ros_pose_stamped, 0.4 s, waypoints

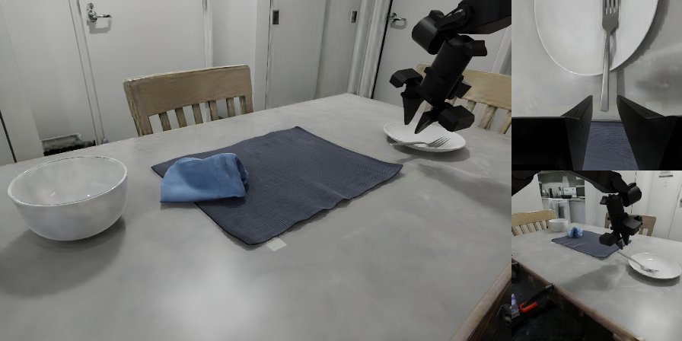R 502 -222 83, 30 -16 -94, -92 22 -33, 29. Camera 193 514 320, 67 -58 -46, -64 -77 4
pose: {position: {x: 0.5016, y: -0.2220, z: 0.0827}, orientation: {x: -0.605, y: 0.777, z: -0.159, w: 0.072}}
gripper: {position: 0.0286}

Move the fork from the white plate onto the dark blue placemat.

pose: {position: {x: 0.5112, y: -0.2316, z: 0.0358}, orientation: {x: -0.609, y: 0.774, z: -0.159, w: 0.073}}
gripper: {position: 0.0339}
